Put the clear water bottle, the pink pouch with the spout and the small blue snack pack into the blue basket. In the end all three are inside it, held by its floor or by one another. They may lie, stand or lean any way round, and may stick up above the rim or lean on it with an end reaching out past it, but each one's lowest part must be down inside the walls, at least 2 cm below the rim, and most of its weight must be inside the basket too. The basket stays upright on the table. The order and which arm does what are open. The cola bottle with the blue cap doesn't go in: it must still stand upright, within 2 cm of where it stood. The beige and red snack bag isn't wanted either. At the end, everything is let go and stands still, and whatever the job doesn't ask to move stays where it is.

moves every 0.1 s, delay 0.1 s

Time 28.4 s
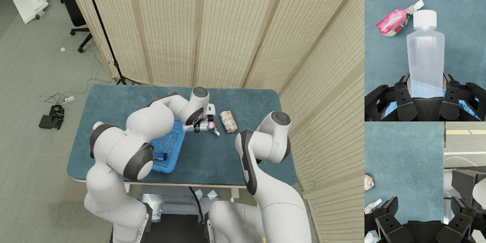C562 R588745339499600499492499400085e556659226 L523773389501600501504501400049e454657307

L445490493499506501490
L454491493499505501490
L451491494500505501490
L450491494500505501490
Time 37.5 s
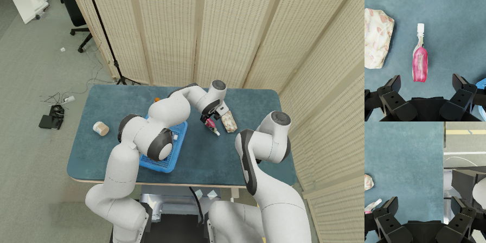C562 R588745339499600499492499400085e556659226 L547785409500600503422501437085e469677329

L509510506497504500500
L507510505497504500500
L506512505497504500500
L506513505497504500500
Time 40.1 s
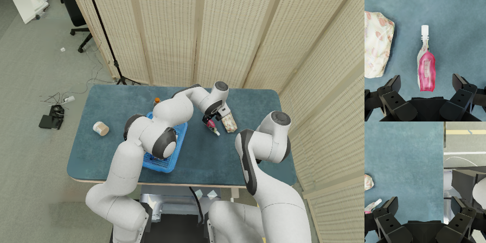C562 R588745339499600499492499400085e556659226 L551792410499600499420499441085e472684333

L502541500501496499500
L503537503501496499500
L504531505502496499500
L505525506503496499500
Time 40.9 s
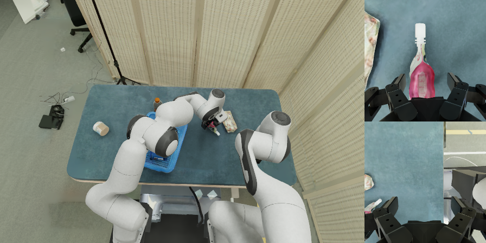C562 R588745339499600499492499400085e556659226 L550806408500600497420498440061e474689336

L506506507504497500460
L505506506503497500460
L504507505503497500466
L504507505503498500473
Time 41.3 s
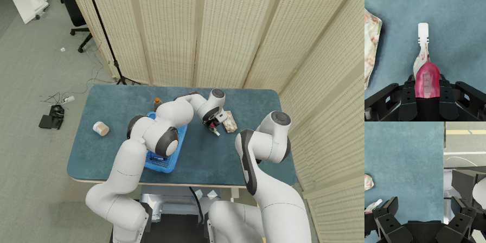C562 R588745339499600499492499400085e556659226 L550806408500600498421498439027e474690336

L502493503503498500474
L500479500502499500474
L494459497501499500474
L487439495
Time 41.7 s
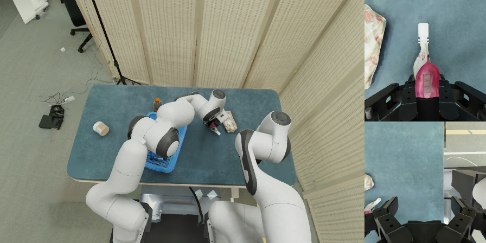C562 R588745339499600499492499400085e556659226 L551806409500600500422500438026e474689335

L475424489
L474435485
L465435477497500501490
L463445472496501500490
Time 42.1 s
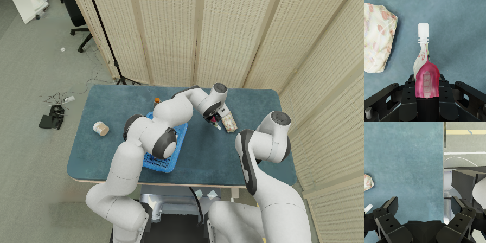C562 R588745339499600499492499400085e556659226 L549791412500600504422503437026e472682332

L462449469495501500490
L469462472495502500490
L477473475495502499490
L485483477495503499490
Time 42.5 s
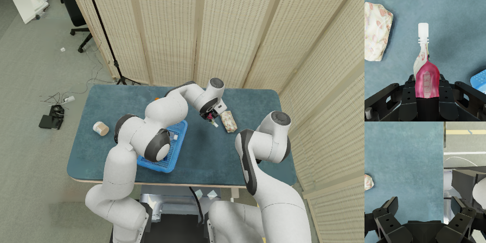C562 R588745339499600499492499400085e556659226 L542780410499600505424502436026e467674327

L489489479495503499490
L491491481495503499490
L491490483495503498490
L491488486496503499490
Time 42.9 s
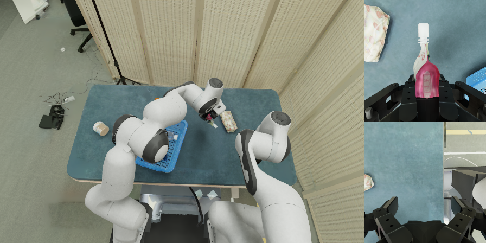C562 R588745339499600499492499400085e556659226 L541779407499600503423501436026e465672325

L492489491498502499490
L495492494
L499497497
L501501499
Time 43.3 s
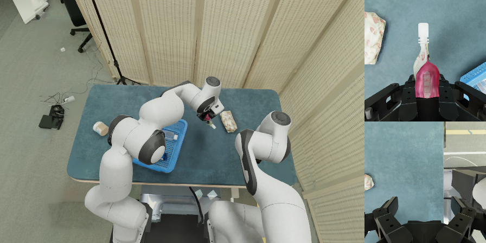C562 R588745339499600499492499400085e556659226 L538775405500600500422500437026e463669323

L502504501
L503504502
L503503503
L503503504
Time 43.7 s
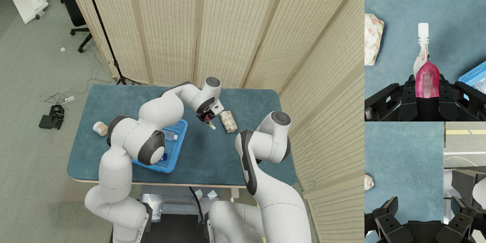C562 R588745339499600499492499400085e556659226 L538775404500600500422500438026e462668322

L503502504
L503502504
L503502504
L503502504
L494490500500497500490
L486476496500494500490
L472472491500492500490
L458470484500490501490
L448472477501489502490
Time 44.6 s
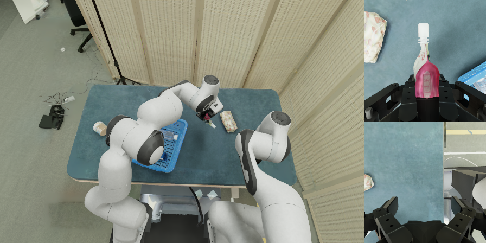C562 R588745339499600499492499400085e556659226 L537773405502600499424501435026e461667321

L453479475501491503490
L452484471501491503490
L452488470501490502490
L449490469501489502490
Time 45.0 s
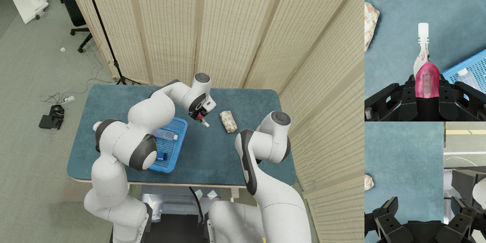C562 R588745339499600499492499400085e556659226 L525767401501600499429500429026e456661314

L456491475502490501490
L455492475502490501490
L454492474502490501490
L450493472502489501490
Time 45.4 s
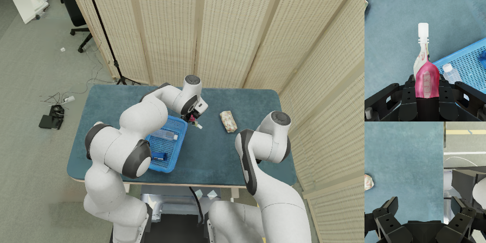C562 R588745339499600499492499400085e556659226 L514766397500600498435499424026e452656307

L457494476503491501490
L455495475503491501490
L454497474503490501490
L450499472502490501490
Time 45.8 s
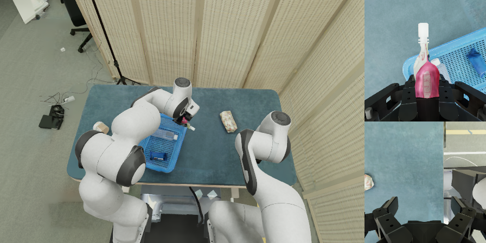C562 R588745339499600499492499400085e556659226 L502766393500600498441498419026e448653300

L458498475502491501490
L458502475503491500490
L458506475503491500490
L454510473503490500490
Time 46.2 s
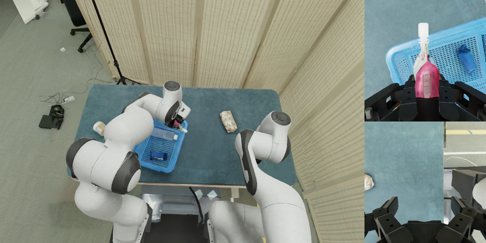C562 R588745339499600499492499400085e556659226 L491767388500600498448498415026e445651294

L460508476502492501490
L462513476502492501490
L464517477502491500490
L463523477502490500490
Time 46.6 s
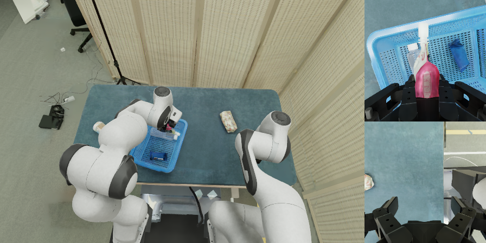C562 R588745339499600499492499400085e556659226 L480772384500600498454498411026e443650290

L469519479502492500490
L472524481502491501490
L476528483502491501490
L477535484502490501490
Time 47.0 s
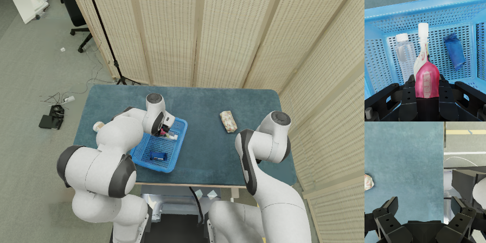C562 R588745339499600499492499400085e556659226 L472780381500600498460498408026e442650290

L481531486502491501490
L484538489501491501490
L487543492501491501490
L489539494501492501490
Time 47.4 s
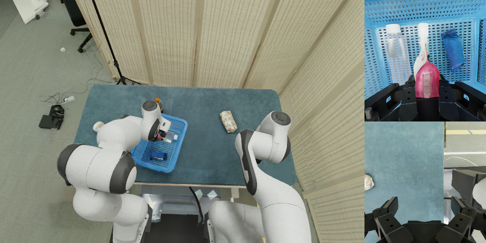C562 R588745339499600499492499400085e556659226 L467789378501600500467500406026e442651293

L491537495500494502490
L492533496500496502490
L493530497500497502490
L494529498
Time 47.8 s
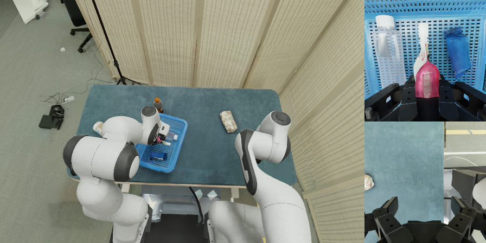C562 R588745339499600499492499400085e556659226 L466799377501600499471500404026e443653301

L494523498
L495516498
L495510499501499502533
L496506500501499502533
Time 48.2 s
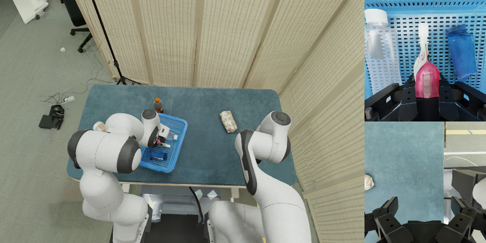C562 R588745339499600499492499400085e556659226 L466805377501600499471499404026e443655307

L496504500501499502533
L496504500501499502524
L495504499501498502512
L495504498
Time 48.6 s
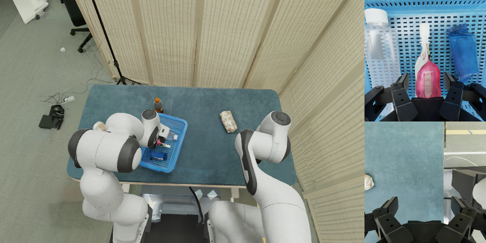C562 R588745339499600499492499400085e556659226 L466805377501600499471499404058e443655307

L495491498
L496478498
L496458498
L496439496
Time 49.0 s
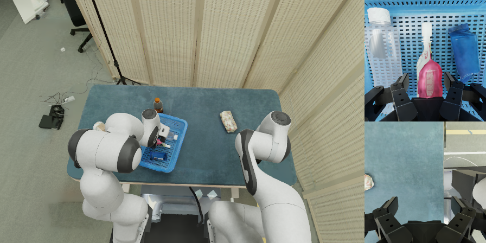C562 R588745339499600499492499400085e556659226 L466804378501600500472500404058e443654305

L496425493500499501527
L496419490501499501527
L497426488501500500526
L499437486500500500513
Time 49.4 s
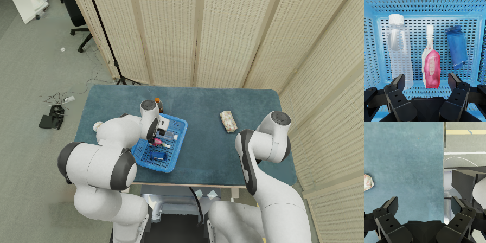C562 R588745339499600499492499400085e556659226 L465785380499600500473500404078e441651292

L500460486
L501479487
L502493488
L502500489
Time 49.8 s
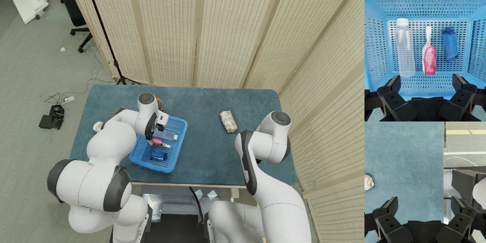C562 R588745339499600499492499400085e556659226 L464772379499600501474501404085e440649280

L501500491
L500499493
L499498495
L499498497
